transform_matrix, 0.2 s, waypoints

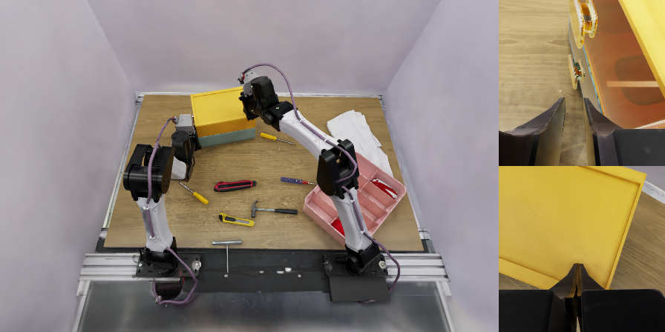R 541 57 164, 71 47 -52, 55 -83 0, 0. L 501 267 55, 97 -1 -25, 1 -100 8, 18. Camera -156 50 961, 49 -1 -87, 0 -100 1
right matrix: 0.435 0.552 0.712 0.541 0.289 -0.834 0.470 0.057 0.853 0.002 -0.522 0.164; gripper: 0.000
left matrix: 0.246 0.008 0.969 0.501 0.078 -0.997 -0.012 0.267 0.966 0.079 -0.245 0.055; gripper: 0.018

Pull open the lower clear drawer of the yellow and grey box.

right matrix: 0.476 0.552 0.685 0.535 0.314 -0.834 0.455 0.055 0.822 -0.002 -0.570 0.149
left matrix: 0.246 0.007 0.969 0.501 0.078 -0.997 -0.012 0.267 0.966 0.079 -0.246 0.056; gripper: 0.000
